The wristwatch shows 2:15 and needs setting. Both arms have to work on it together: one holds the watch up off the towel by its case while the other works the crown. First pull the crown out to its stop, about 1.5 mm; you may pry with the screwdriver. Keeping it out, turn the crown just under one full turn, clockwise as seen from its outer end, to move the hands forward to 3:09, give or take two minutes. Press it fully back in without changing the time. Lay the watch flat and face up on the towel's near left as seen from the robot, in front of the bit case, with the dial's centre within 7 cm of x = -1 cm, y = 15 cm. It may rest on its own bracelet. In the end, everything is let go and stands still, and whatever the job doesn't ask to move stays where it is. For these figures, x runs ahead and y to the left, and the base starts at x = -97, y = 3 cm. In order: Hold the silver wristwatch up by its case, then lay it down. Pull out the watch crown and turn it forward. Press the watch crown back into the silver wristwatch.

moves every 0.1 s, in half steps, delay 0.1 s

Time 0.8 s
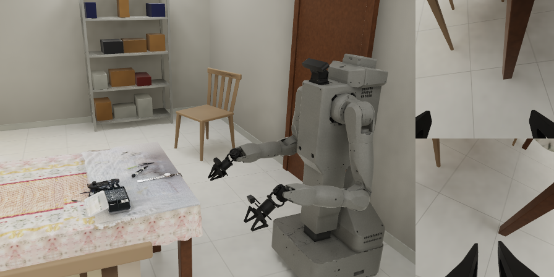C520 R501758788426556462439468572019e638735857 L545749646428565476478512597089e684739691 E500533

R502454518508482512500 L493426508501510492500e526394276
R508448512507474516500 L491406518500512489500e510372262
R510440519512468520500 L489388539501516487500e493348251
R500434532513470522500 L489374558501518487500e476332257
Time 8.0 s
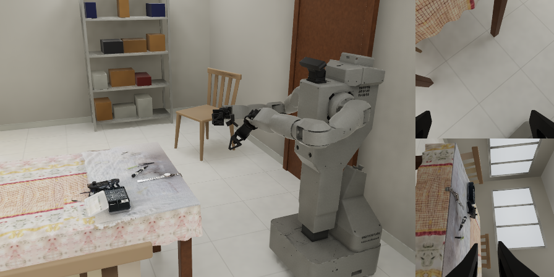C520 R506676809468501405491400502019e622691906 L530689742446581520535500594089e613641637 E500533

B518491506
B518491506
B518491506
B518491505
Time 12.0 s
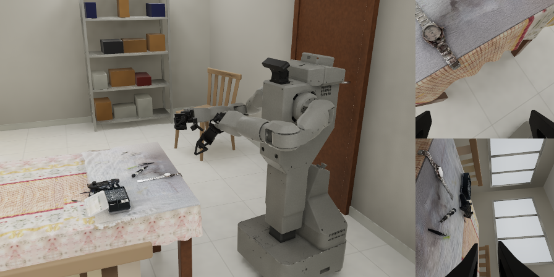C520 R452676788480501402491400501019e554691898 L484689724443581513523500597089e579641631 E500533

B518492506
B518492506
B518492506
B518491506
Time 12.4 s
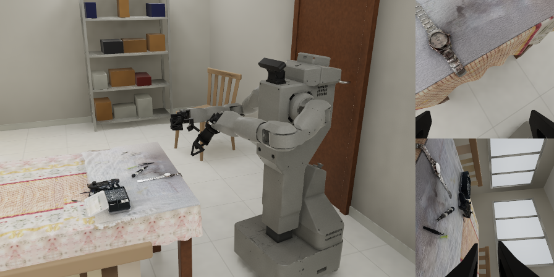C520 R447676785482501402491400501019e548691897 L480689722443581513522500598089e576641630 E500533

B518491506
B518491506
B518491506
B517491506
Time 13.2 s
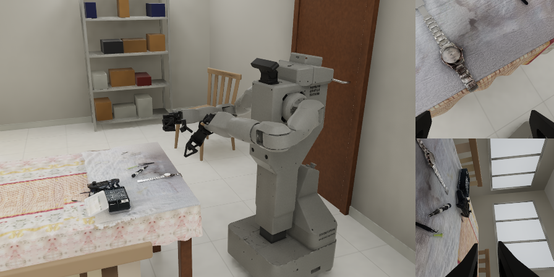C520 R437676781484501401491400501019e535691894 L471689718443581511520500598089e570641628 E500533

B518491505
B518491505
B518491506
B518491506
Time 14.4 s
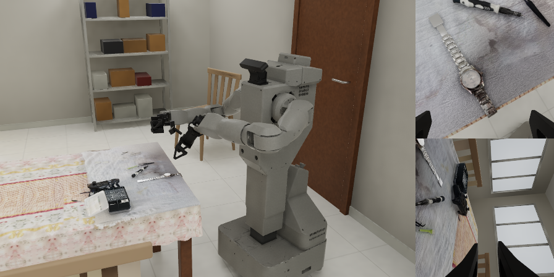C520 R421676772488501401491400501019e515691889 L458689711443581509516500599089e560641625 E500533

B517491505
B517491506
B517492506
B518492506
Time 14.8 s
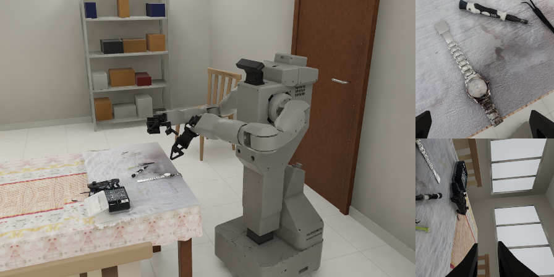C520 R416676769489501401491400500019e508691888 L453689709442581508514500599089e556641623 E500533

B518492506
B518491506
B513493504
B509495502
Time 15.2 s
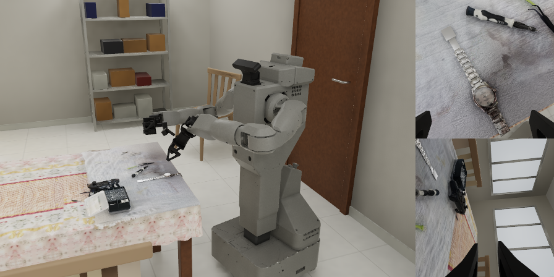C520 R411676766490501400491400500019e503691886 L449689706442581508513500599089e554641622 E500533

B504497501
hold
hold
hold
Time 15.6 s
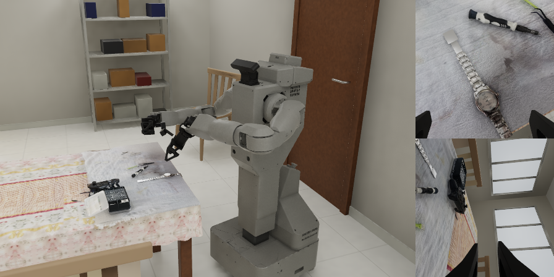C520 R410676766490501400491400500019e501692885 L448689706442581507513500599089e552641622 E500533

R500496500502500518500 L502508504500496493477
R500496500503500534500 L502518508500492486477
R500492500502500540500e505526482 L500532514500486476488
R498490499500500539500e509502484 L499546519500486476500e453484529
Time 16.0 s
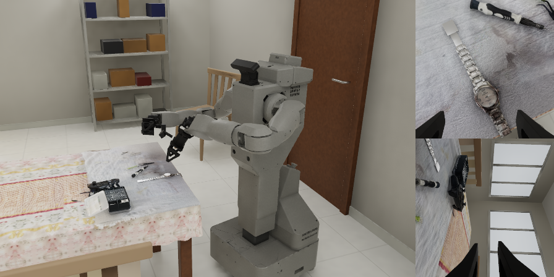C520 R410676766490500401510401499019e502695883 L450694706451587505507498600065e549640624 E500533

R500496500504500522500 L497524515498490482500e465470522
R498490499502500521500 L499522509502494487500
R497484501501500516500e507440500 L498504503502494490500
R496482499e496412519 L501500503501494491500
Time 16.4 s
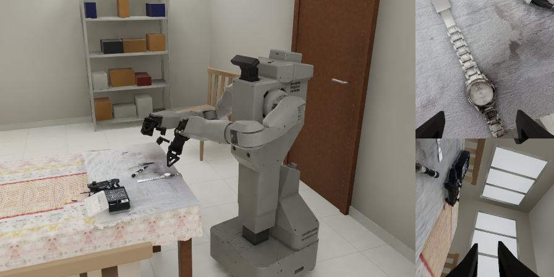C520 R411677765491499400527404499019e504693881 L449701707460592502500498600065e543637628 E500533

R499488502 L503488507497494491500
R495488504504502515500 L498502510500496490500
R500488500500502514500e495416514 L497502508501496491500
R498490499e485396526 L501500506501494491500
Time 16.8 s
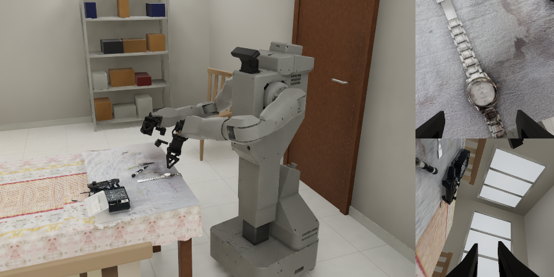C520 R411677765490500400533406497019e504680883 L448702708465594501497498600065e541632630 E500533

R500492500e475380529 L507494505497494491500e485454514
R496492502505498503500e482392512 L502492504497494491500e482446519
R496486502503500514500e492416497 L498500506501494488500e480460525
R499490502504500512500e498428492 L500500507499492487500e482462526
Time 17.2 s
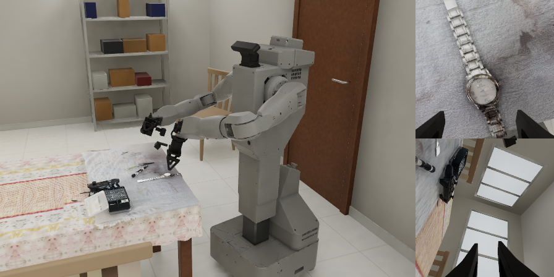C520 R411677766491501400536407496019e501666886 L449704708470595500494498600065e539629633 E500533

R497488501500500514500e497430491 L504512505500492486500e483468527
R497490501500500510500e496432488 L503500507497492486500e483460527
R497488501502500511500e499436484 L502500508499492484500e484464530
R496484502500500514500e500440483 L501504506499494487500e486466531
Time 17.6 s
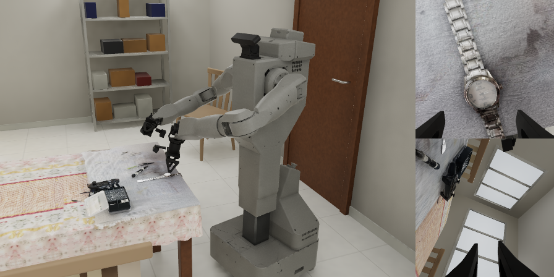C520 R411677766491502400543410495019e501658885 L450708708477597498490499600065e537627637 E500533

R499486502498500510500e502444480 L500498507499492487500e484462530
R501492503e504460483 L504494508498494489500e490468522
R502490501501500513500e502472490 L503494507497496493500e491476516
R500488500501500523500 L501498506
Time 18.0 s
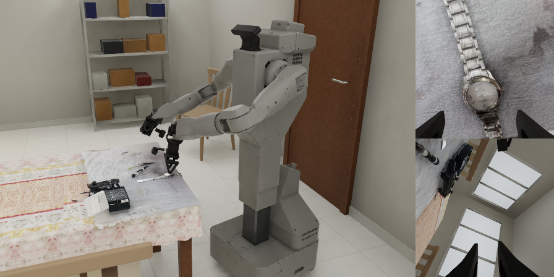C520 R411677766490501400547412494019e501653883 L450709709481598498487500599065e536624640 E500533

R502496501502498526500 L501506503
R503500502502498518500 L501510503
R504500501502498526500 L501508503
R506502502504498537500 L501506503
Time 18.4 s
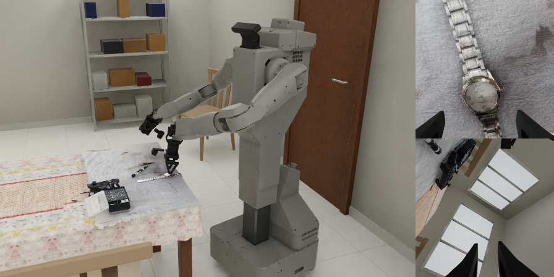C520 R410676766489501401562422493019e502652882 L450710709483598497486501599065e535623641 E500533

R506502502502496526500
R506504502502496508500
R506504502
R507502500
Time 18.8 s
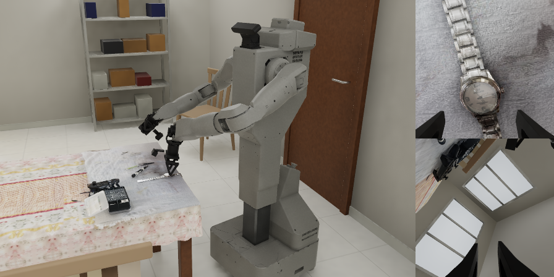C520 R410675766489500401570429492019e502652882 L450711709483599497486501599065e535624641 E500533

R506502502
R506504502
R506502502
R504500501
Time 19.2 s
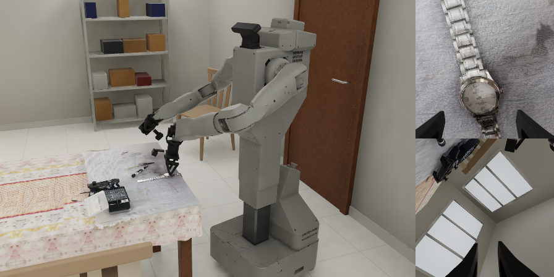C520 R410675766490501401570429493019e501651882 L450711709483599497486501599065e534624641 E500533

hold
hold
hold
L498500499500502500491
L498504499502502501491
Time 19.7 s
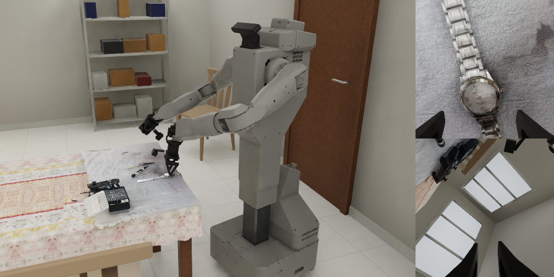C520 R411676766490501400570429493019e501651883 L450711709483599497486501599061e535625642 E500533

L498508499500502500495e512526504
L499512497e517534504
L504512498
L506512495
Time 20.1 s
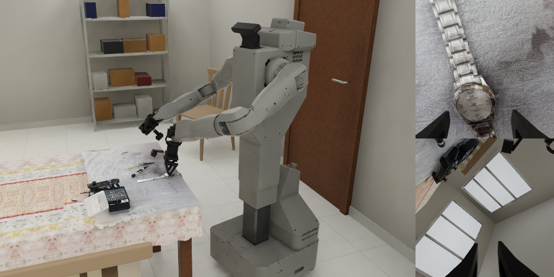C520 R411676766490501400570429493019e501651883 L449714710483599498487500599056e535628643 E500533

L499508494
L497506493e513520502
L499504497502502501500e516524501
R498494499 L504506501e514522500
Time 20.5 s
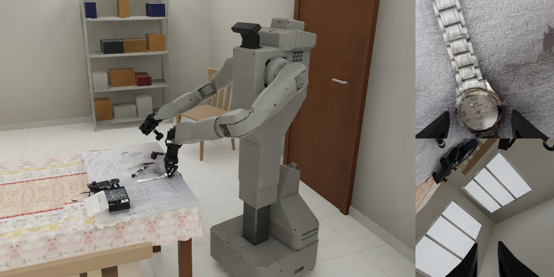C520 R411676766490501400570429493019e501651883 L448715709482598498487500599056e536630643 E500533

R498494499 L506506495
R498494499 L505500493
R500494500 L501496496
R497496501 L501496496
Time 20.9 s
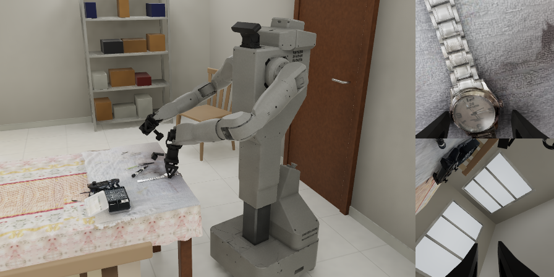C520 R411676766490501400570429493019e501650883 L449716710482598499488499599056e538633644 E500533

R500498500 L501496496
R500494500 L501496496
R500496500 L499496497
hold
hold
R500496500
hold
hold
hold
hold
hold
R500496500
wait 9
L500498500500500500460
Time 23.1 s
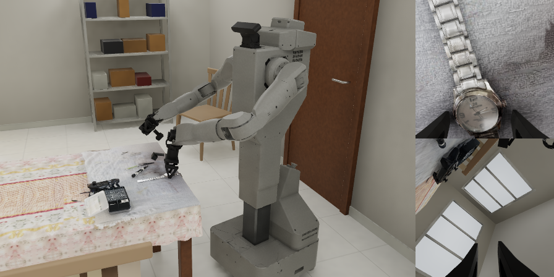C520 R411676766490501400570429493019e501650882 L449716709483598499488499599056e538633643 E500533

L500496500500500500460
L500496500500500500460
L500498500500500500461
L500498500500500500461
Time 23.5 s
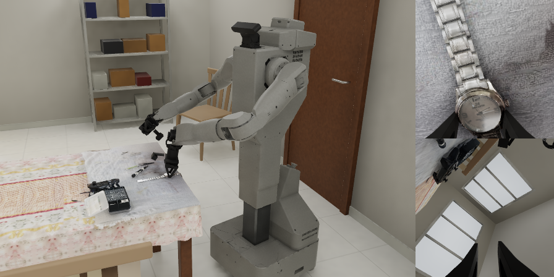C520 R411676766490501400570429493019e501650882 L449716709482598498488499599040e538632643 E500533

L500496500500500500461
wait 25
R504496483500500507494 L500480500
R510498465500500514494 L498462499
R510496444501500523500 L491438489499504504490
R509492428502500528500 L476418478499508509490
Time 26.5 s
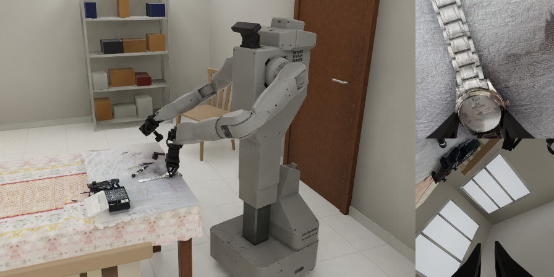C520 R412678761491501400576436492013e500652880 L450712709483599499489500599040e537629642 E500533

R503486439500500524500 L478430475499506509490
R501482440500500524500e477510474 L477440467499508509490
R501490432502500528500e472510471 L475442463498514510490e519480476
R502490441500500524500 L477450467499512509490e518484481
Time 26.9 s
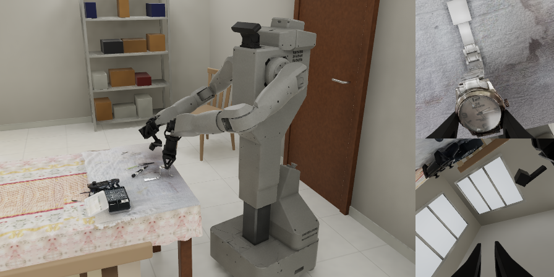C520 R415679747491502400587451491013e497657875 L446700704477597499497501600040e539622638 E500533

R498480440499500526500 L471454461500510510490
R499488431501500527500 L470460455499514509490
R504492437501500523500 L472460456498510510490
R499486438498502523500 L465458449498508510490
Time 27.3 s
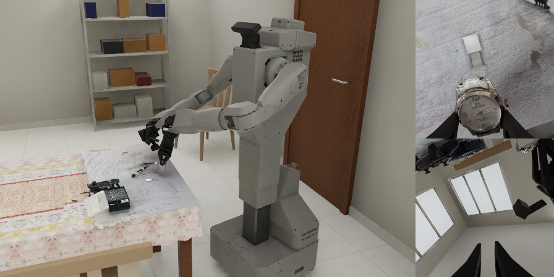C520 R415678735492501400594467492013e493661868 L440693697471596501506501600040e541619634 E500533

R498488433501500527500 L463460445498512510490
R499486438500500524500e466500469 L467466450498510510490
R497484437498502523500e460494470 L463466448498510510490
R496488436502500528500 L461468444498512510490
